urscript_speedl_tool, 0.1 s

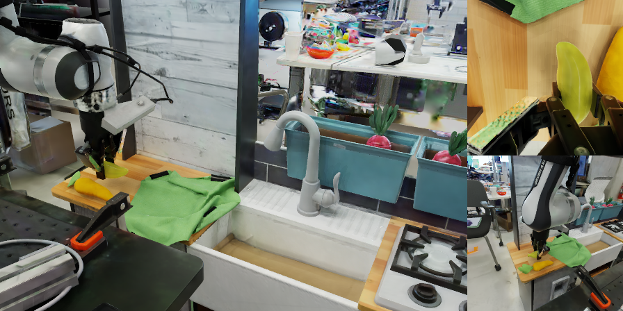R -296 485 879, -3 100 8, -43 6 -90, 28. Camera 525, 0 45 89, 100 0 0

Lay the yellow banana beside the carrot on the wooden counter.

speedl(in_tool([-0.002, 0.002, 0.032, 0.00, 0.00, 0.00]), a=5)
rq_move(255)
